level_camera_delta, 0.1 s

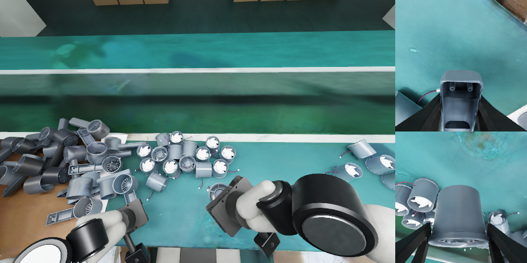R 53 427 47, -22 94 27, -75 1 -66, 60. L -205 528 9, -7 99 15, -87 2 -50, 33. Camera 581, -3 87 50, 100 3 0

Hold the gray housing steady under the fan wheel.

R500502497499501501485 L499477497498500501487
